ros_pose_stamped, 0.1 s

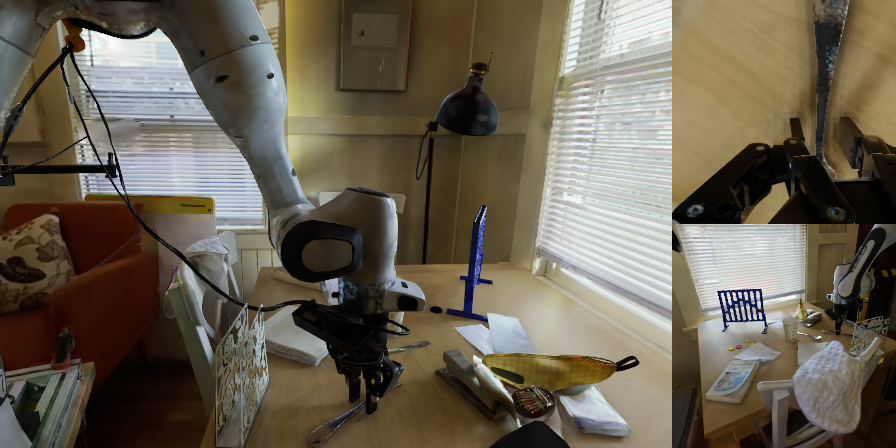R 526 -39 18, 0 -2 -100, -36 93 -2, 32. Camera 266 -515 440, 39 89 -23, 92 -40 2
pose: {position: {x: 0.5265, y: -0.0392, z: 0.0178}, orientation: {x: 0.185, y: -0.983, z: 0.009, w: 0.001}}
gripper: {position: 0.0324}

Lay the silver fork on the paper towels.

pose: {position: {x: 0.5275, y: -0.0367, z: 0.0126}, orientation: {x: 0.181, y: -0.984, z: -0.001, w: -0.002}}
gripper: {position: 0.0317}
